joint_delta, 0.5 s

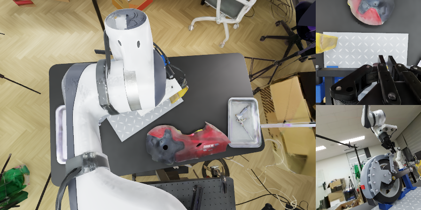R joints 53 25 -49 -95 15 97 -27, 573 102 349, -22 -11 -97, -44 90 0, 12. Camera 461 135 904, 15 -15 -98, -13 -98 13

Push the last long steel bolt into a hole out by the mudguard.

R482513513535500469500488
